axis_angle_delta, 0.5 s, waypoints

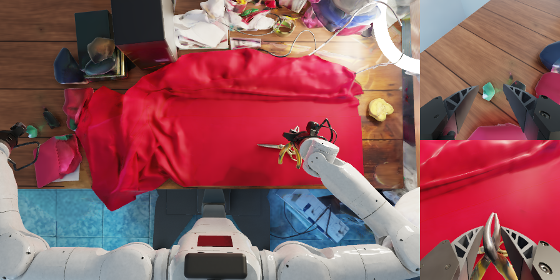R 356 -314 71, 34 -1 -94, -29 -95 -10, 32. L 367 754 117, 44 29 -85, 58 -81 3, 59. Camera 302 5 1123, 3 1 -100, 1 -100 -1

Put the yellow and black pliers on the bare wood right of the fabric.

right position: 6.8 -11.2 0.7; rotation: -0.17 -0.98 0.09 13.9; gripper: 0.0
left position: 0.0 0.0 0.0; rotation: 0.35 0.01 -0.94 0.1; gripper: 5.9
